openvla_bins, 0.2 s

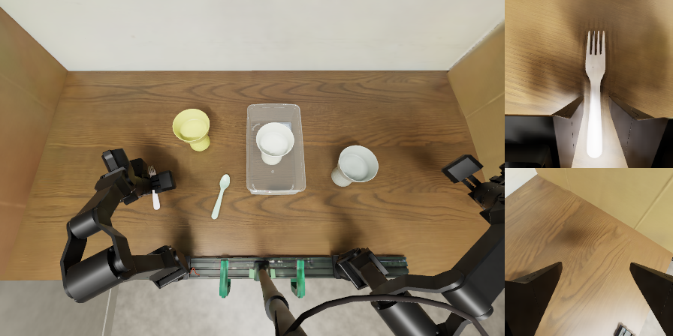R 547 53 558, 50 -7 86, 58 77 -27, 84. L -342 66 788, -5 9 99, 97 -24 7, 30. Camera 788, 0 -32 -95

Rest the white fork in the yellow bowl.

128 128 128 128 128 128 254 128 129 129 129 129 128 30
